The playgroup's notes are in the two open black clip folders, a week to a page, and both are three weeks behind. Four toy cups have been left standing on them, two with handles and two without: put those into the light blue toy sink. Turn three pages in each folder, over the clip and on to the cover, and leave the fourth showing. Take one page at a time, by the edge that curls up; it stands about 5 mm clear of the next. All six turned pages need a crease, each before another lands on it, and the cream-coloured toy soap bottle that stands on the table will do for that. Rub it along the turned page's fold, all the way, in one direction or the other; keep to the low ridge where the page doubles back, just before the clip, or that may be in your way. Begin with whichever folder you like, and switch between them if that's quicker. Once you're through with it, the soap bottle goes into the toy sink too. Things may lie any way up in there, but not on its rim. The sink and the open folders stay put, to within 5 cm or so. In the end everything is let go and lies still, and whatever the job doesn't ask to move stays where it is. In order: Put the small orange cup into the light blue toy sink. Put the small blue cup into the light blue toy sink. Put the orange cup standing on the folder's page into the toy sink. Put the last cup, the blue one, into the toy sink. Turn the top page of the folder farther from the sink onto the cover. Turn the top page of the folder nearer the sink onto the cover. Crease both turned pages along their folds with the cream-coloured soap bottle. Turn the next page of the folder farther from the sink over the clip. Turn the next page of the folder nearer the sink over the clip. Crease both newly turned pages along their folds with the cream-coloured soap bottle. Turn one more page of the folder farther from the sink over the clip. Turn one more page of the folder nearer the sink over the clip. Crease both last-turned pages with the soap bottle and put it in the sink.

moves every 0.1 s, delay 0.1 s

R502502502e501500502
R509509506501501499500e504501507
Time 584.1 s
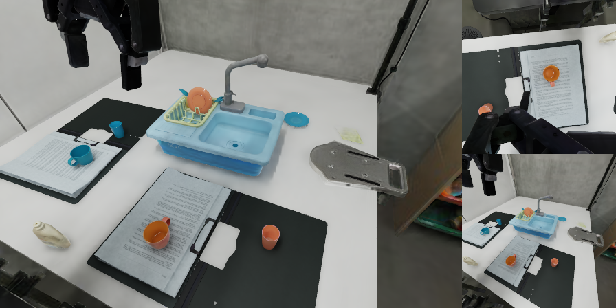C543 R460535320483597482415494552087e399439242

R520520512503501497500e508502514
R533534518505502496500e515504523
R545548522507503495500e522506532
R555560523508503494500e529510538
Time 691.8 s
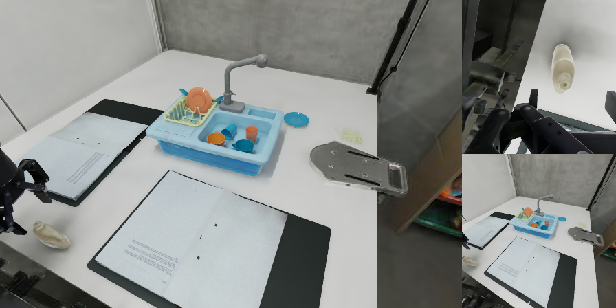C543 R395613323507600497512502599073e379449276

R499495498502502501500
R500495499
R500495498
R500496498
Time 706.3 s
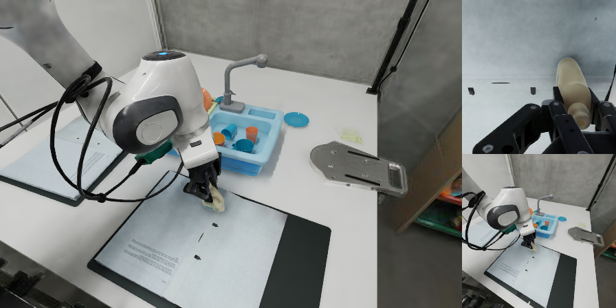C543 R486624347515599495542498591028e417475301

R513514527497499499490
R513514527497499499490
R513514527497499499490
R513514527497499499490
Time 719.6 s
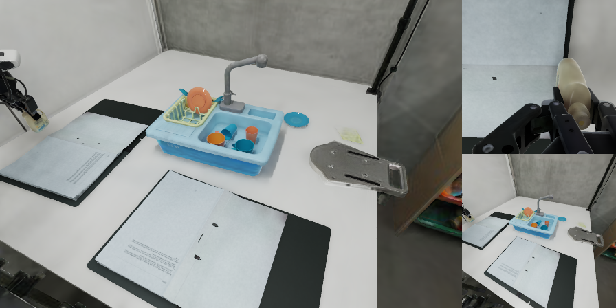C543 R334615420505598518405499532028e365494311

R503506501
R502505502
R501505503
R500504503
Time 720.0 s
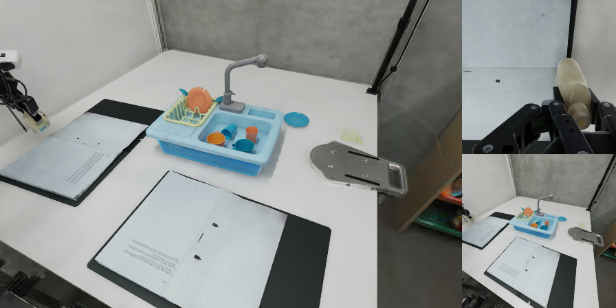C543 R335616420506598517406499534028e365494311

R499502504
R499501504
R499500504
R500499503
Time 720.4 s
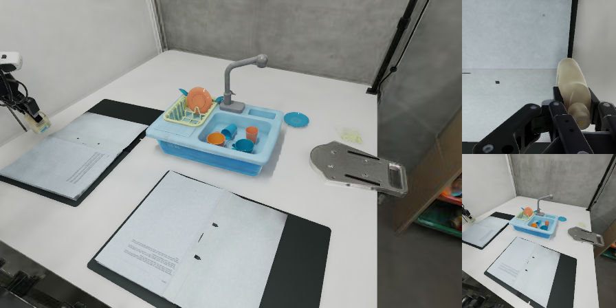C543 R335617420506598517406499534028e365495311

R500500502
hold
hold
hold
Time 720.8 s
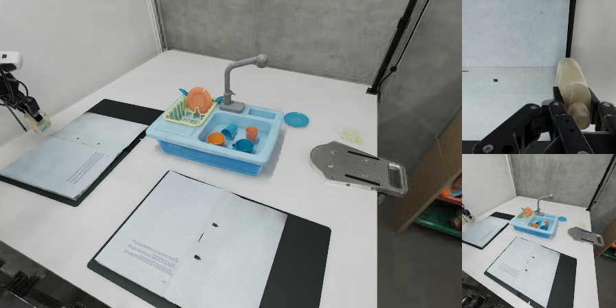C543 R335617421506598518406499534028e365495311

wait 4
R514500494
R528500489
R541500484
R536498484
R538494480
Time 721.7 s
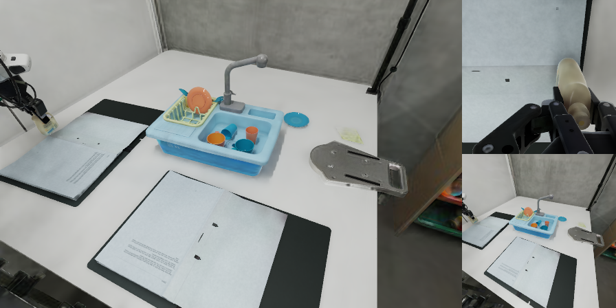C543 R342619420506598517407500536028e367494312

R539492476
R542491473
R534491475
R536491474
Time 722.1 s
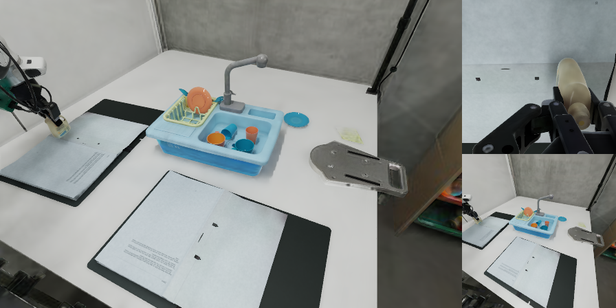C543 R353620418506598517407499536028e372490312

R538491473
R543491471
R535491475
R537491474
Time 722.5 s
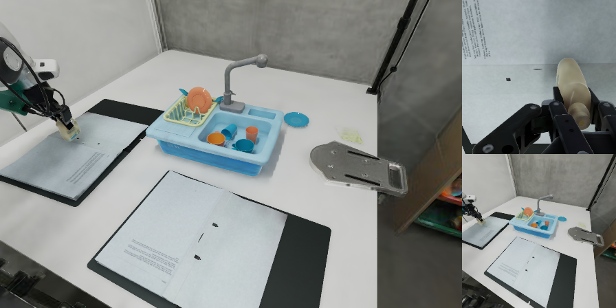C543 R364620414506598517407499536028e377486311

R538490474
R542491472
R533491475
R535491475
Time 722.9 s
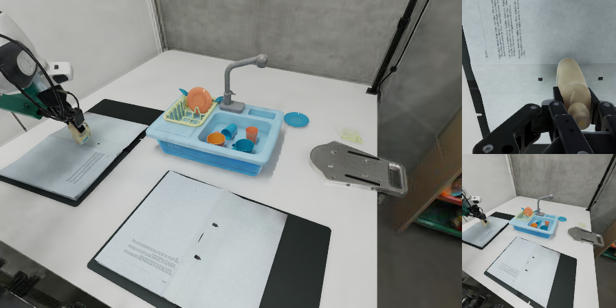C543 R376620410506598516407500536028e382483310

R536490474
R540491473501497500490
R532490476
R534491475
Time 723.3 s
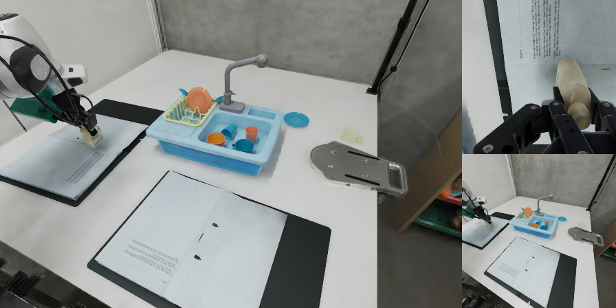C543 R387620406506598516407500536028e387480309

R534492475
R529493476
R527495477
R524497478
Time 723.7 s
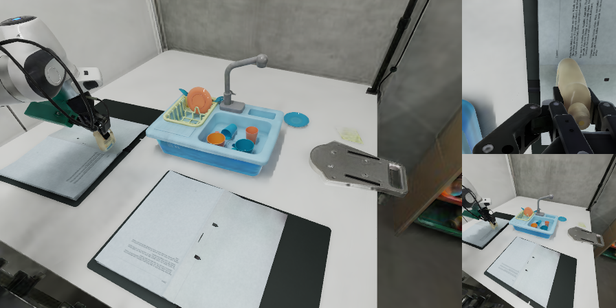C543 R398621402507598516407500536028e392478308

R515500482
R507503485
R500504488
R496506491502498500490
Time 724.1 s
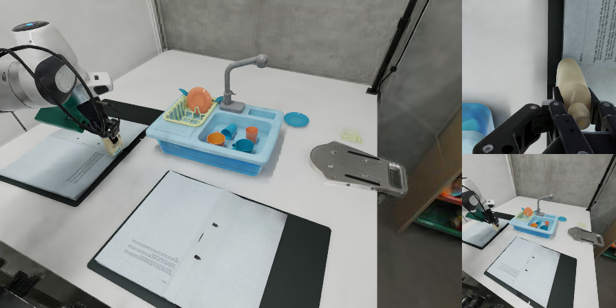C543 R404623399506599516407500536028e395478308

R496507493502498500490
R497508494
R498509494
R498511494
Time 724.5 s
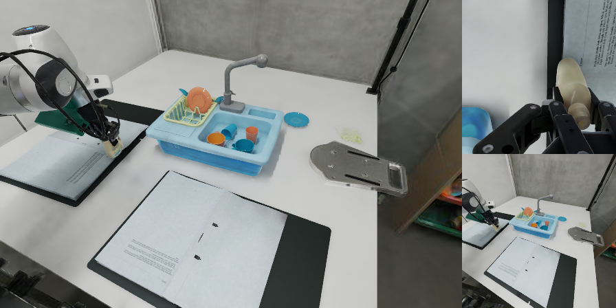C543 R404624398506599516406500535028e395479308

R492511497
R485511499
R478511501
R500500500500500500490
R500500500
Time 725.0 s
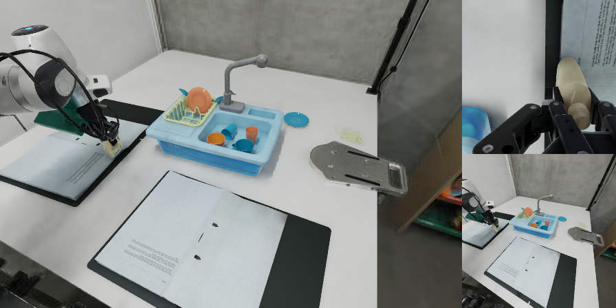C543 R402624399506598516406500535028e395479308

R504500499
R503500498
R502500498
R501500498
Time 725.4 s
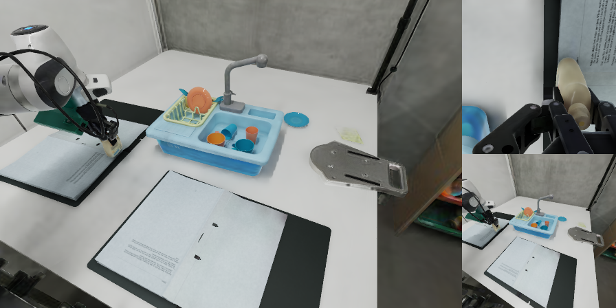C543 R403624399506598516406500535028e395479309

R501500498
R502500494
R503500490501499500490
R503502489
R504504488
R503506488
R503509488
R499509490
R495509491
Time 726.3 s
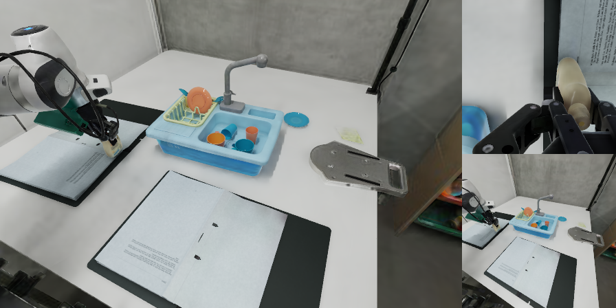C543 R403624399506598517406500535028e395479309

R490509493
R484509495
R477510497
R471510500
R469510502
R470510504
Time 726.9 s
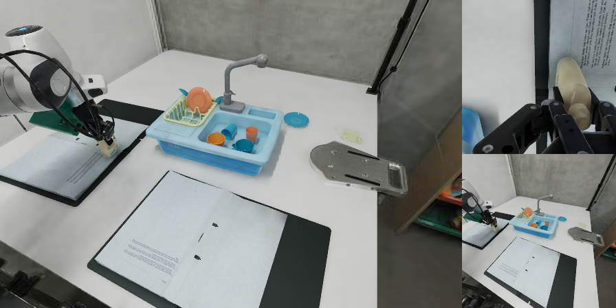C543 R398624399506598517406499534028e393479309

R473510505
R475510506
R500500500
R500500500
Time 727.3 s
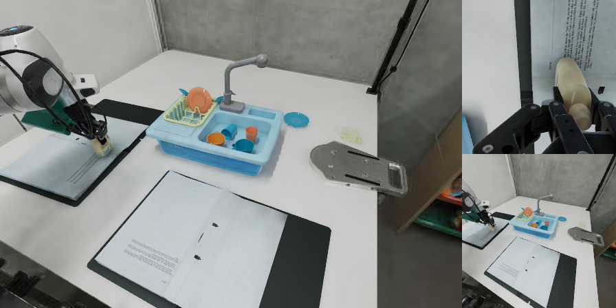C543 R393624401505598517406499534028e391479309

R504500498
R504500498
R504500498
R504500498
R506492497
R507484495
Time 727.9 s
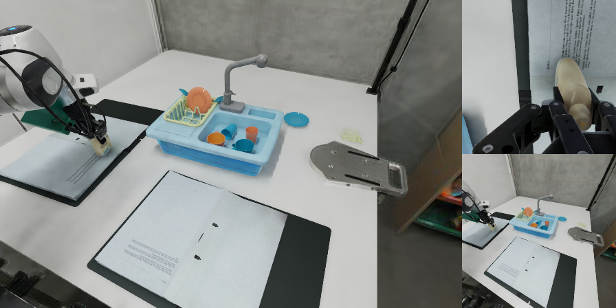C543 R394624401506598517406500534028e390479309

R512484492
R515484490
R516487487
R511489486
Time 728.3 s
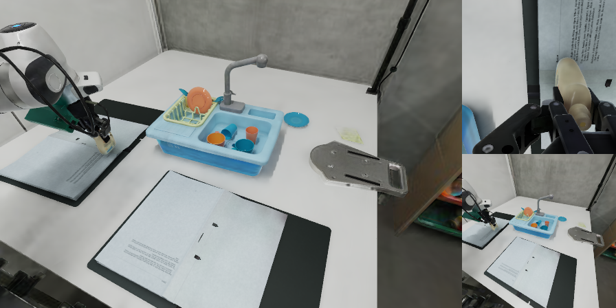C543 R398623401506598517407500536028e392479309

R508490486
R505490487500497501490
R504490488500497501490
R505490488500497501490
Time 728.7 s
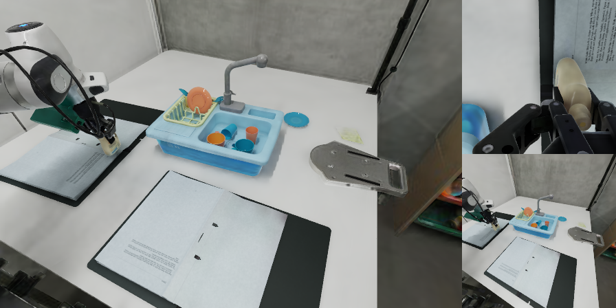C543 R402623399507598517407500536028e394478308

R504490489501497501490
R503490489501497501490
R500490490501497501490
R497490492501498501490
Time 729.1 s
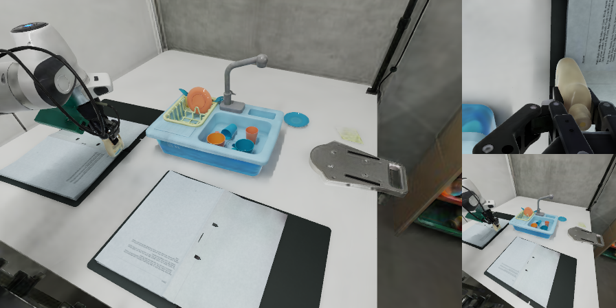C543 R405623398507598516407501536028e395477308

R495490493502498501490
R494490493502497501490
R494491493502497501490
R494491494502498501490
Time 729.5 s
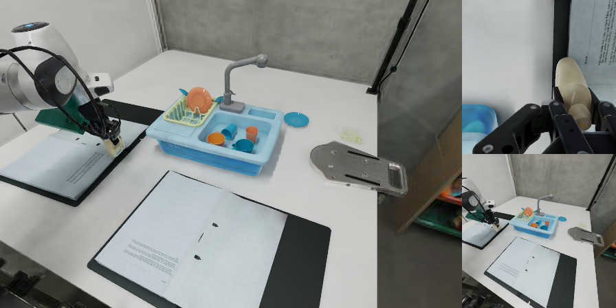C543 R405622397507598516406501535028e395477307

R495491494
R497493496
R499496497
hold
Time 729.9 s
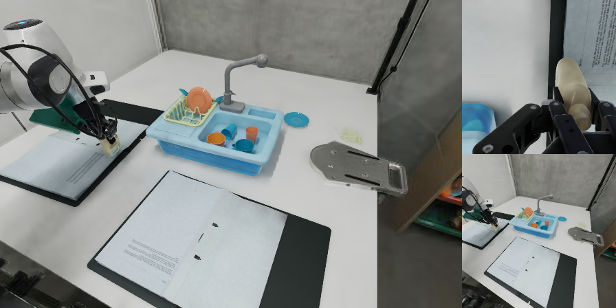C543 R404620396506598517406500534028e395475306

hold
R501502502
R500502502
R500502503
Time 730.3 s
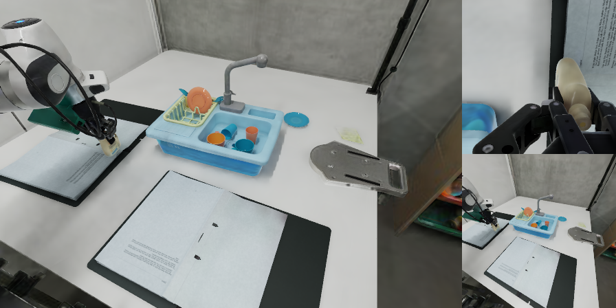C543 R404620395506598518406499534028e396474306

R500502503
R500502503
R500502503
R500502503
R500502503
R502509502
R504515502
R504517502
R504517503
R503515504
R502513504
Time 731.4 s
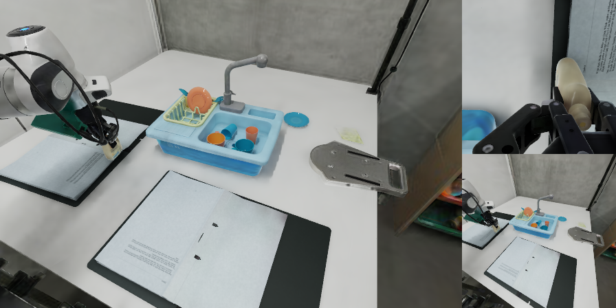C543 R404623395506598517406499534028e396476307

R498509506
R495507507
R488506508
R483506509
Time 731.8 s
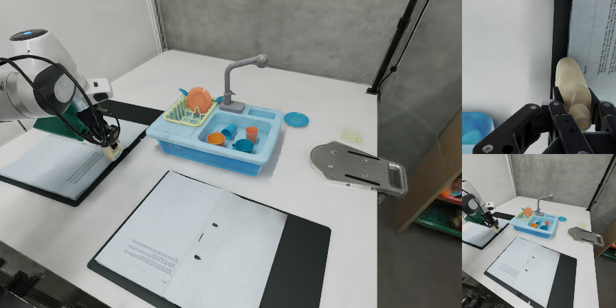C543 R404625395505598518406499534028e396477308

R478507510
R475507510
R475507510
R475507509
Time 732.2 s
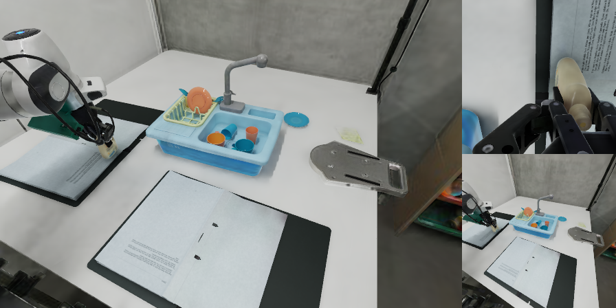C543 R398625398505598519405498532028e393478308

R477507509
R478507508498502499490
R478506508498502499490
R478506508498502499490
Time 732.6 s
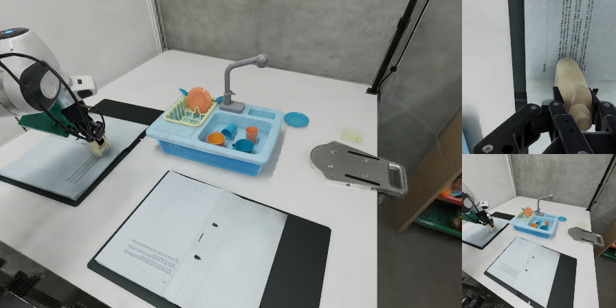C543 R391625400504598519405498532028e390479309

R478506508498502499490
R478506509498503499490
R478506509498503499490
R478506509498503499490
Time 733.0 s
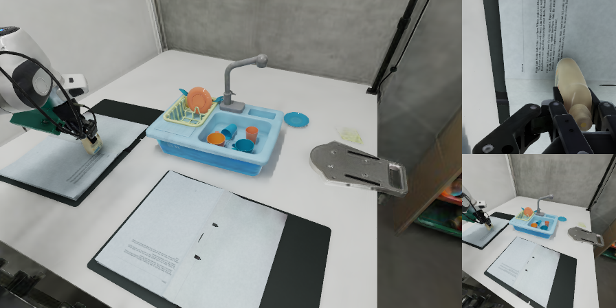C543 R384625403504598519405498531028e387481310

R478506509498503499490
R478506509498503499490
R478506509498503499490
R478506509498503499490
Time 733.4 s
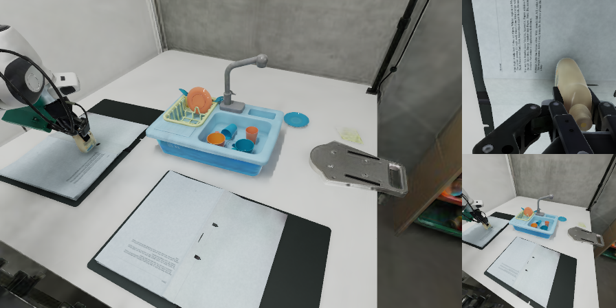C543 R377625405504598519405498531028e384482310

R478506509498503499490
R478506509498503499490
R477506509498503499490
R477506509498503499490
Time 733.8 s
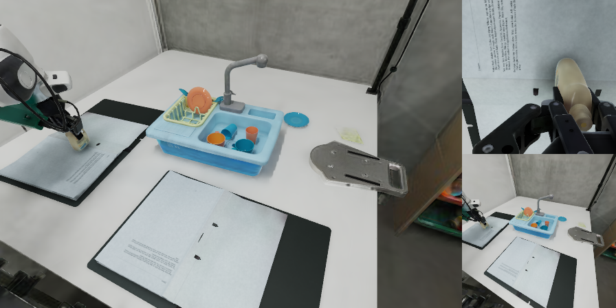C543 R371625407504598519405498531028e381484311

R477506509499503498490
R477506509499503498490
R477506509499503498490
R477506509498503499490
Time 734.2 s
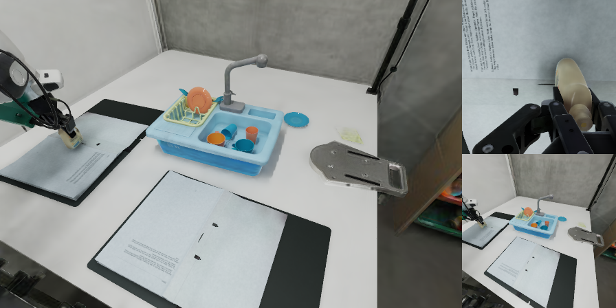C543 R364625410504598519405498531028e377486311

R478506509498503499490
R478506510498503499490
R477506510499503499490
R476506509499503499490
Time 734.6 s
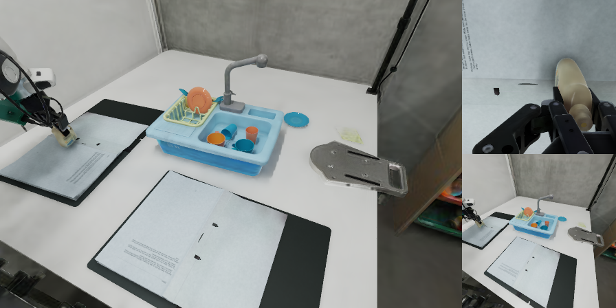C543 R358625412504598518405498531028e374489311

R475506509499503499490
R476506509498503499490
R476506509498503499490
R476506510499503499490
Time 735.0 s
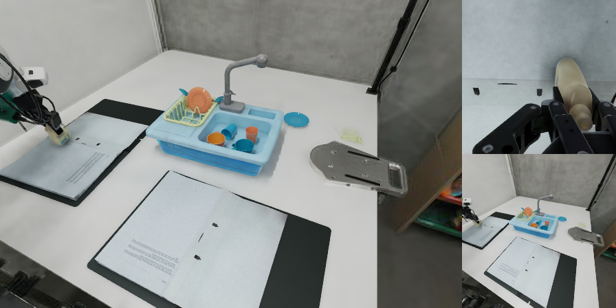C543 R351625414504598518405498531028e371491312

R475506510499503499490
R475506509499502499490
R475506509499502499490
R475506509499503499490
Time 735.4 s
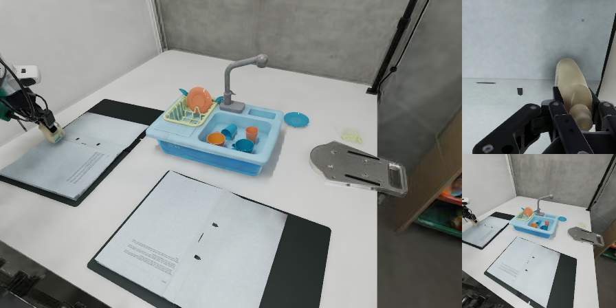C543 R344625417504598519405498531028e369494312

R475506509499503499490
R474506510499503499490
R477500509499503499490
R479495508499502499490
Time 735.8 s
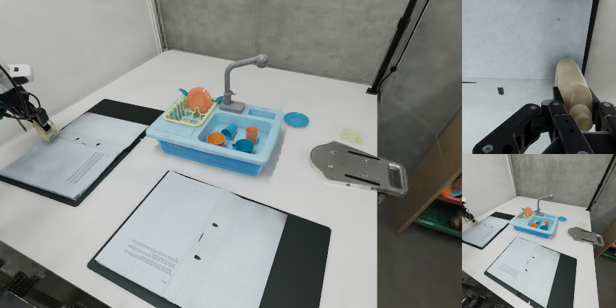C543 R338625419504598519405498531028e366498312

R486482505498502499490
R491470503498502499490
R495474500498503499490
R497480497498503499490
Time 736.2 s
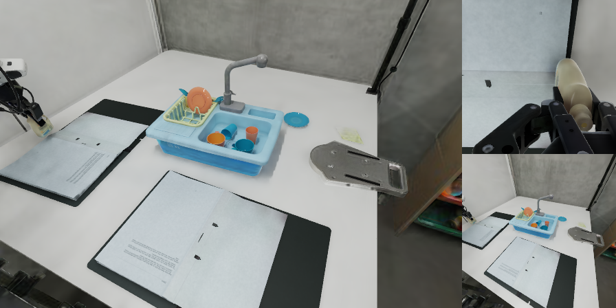C543 R334621422504598519405498531028e365498312

R498489494498502499490
R498495493498502499490
R498498492498502499490
R498497493
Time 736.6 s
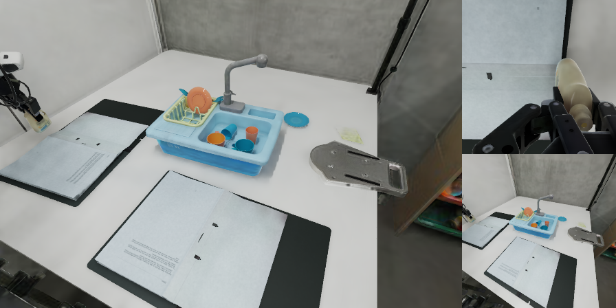C543 R334618422504598518405498532028e364497312

R499497495
R500497496
R501498497
R502499498
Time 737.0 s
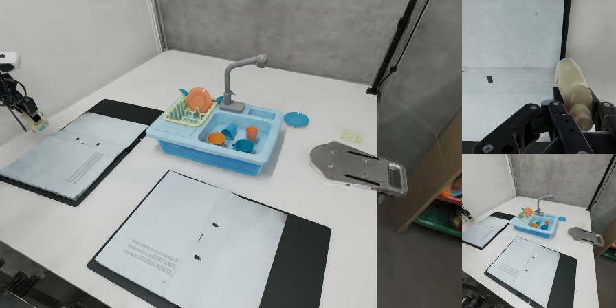C543 R333617421505598518406499533028e363496311

R502500498
hold
hold
hold
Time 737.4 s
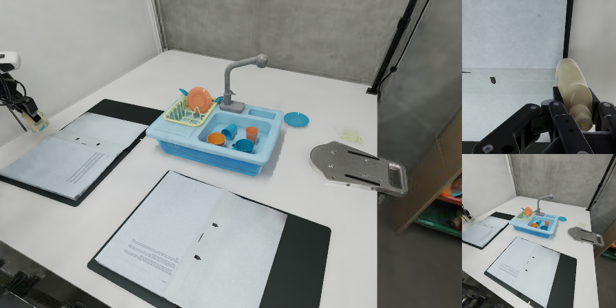C543 R334617420506598517406499533028e363495311

hold
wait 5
R508500490500503500490
R518500478499507501490
R527500467499510501490
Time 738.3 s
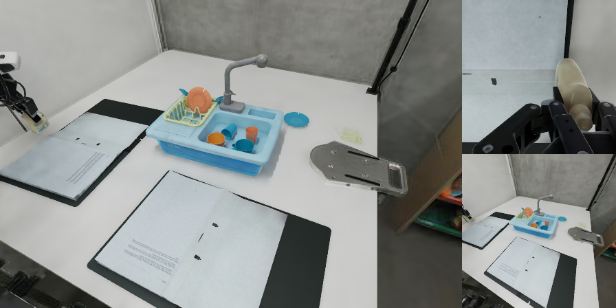C543 R334617419506598517406499535028e363494310

R525498470499508501490
R527496467499508501490
R527496464499509501490
R530496459499510501490
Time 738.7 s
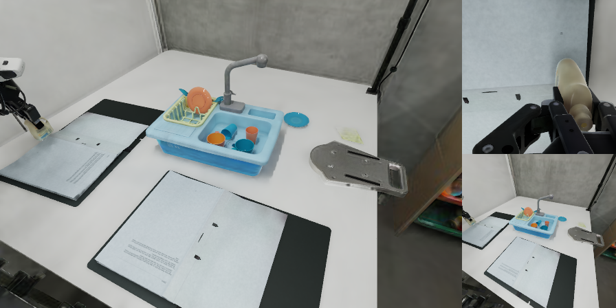C543 R341618412506599515410499543028e365488308

R525496467499508501490
R525496466499509501490
R526495465500509501490
R529496461500510501490
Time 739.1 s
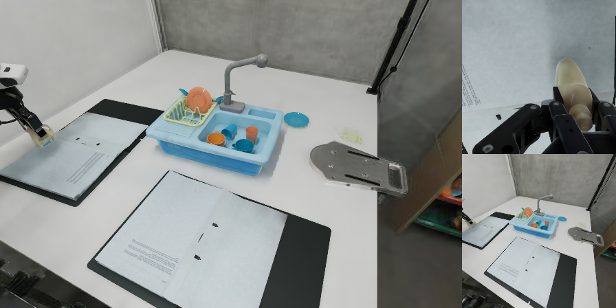C543 R349618402506599513414499551028e366480305

R524496469500508500490
R524495468500508500490
R525494467500509501490
R527495463500510501490
